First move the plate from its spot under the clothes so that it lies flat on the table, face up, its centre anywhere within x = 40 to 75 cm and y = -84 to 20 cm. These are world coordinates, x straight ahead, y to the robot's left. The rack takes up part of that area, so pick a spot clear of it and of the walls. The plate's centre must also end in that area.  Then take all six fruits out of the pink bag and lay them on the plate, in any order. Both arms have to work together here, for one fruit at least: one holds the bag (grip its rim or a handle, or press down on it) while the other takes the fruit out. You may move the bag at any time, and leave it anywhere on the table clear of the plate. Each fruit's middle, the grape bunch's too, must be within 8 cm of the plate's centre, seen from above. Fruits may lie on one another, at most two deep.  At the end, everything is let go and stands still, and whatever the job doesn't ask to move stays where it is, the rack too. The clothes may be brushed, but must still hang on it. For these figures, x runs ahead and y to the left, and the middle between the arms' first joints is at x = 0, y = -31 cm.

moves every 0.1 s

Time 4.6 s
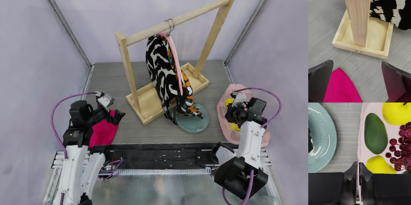C560 R598685333500576565600500501003 L449655333560534572574510434086

R499503490496500499498
R499503491496500499498
R500502492496501499498
R500502492496501500498
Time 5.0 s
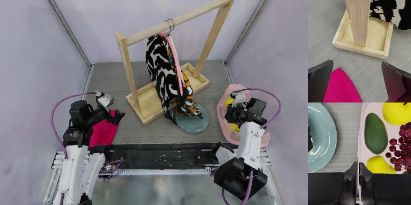C560 R598685333499576565600499502003 L449655333560534572574510434086

R500502492496501500528
R501502493496501500528
R502500497498501499523
R507495504501501496500
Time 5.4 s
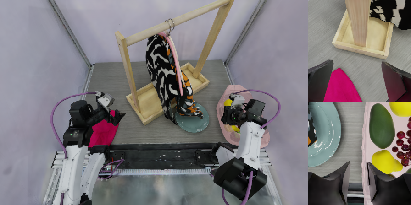C560 R595688329496580560600504501030 L449655333560534572574510434086

R509493507503501495500
R509493508503501495500
R508493508504501496500
R506493508504500497500
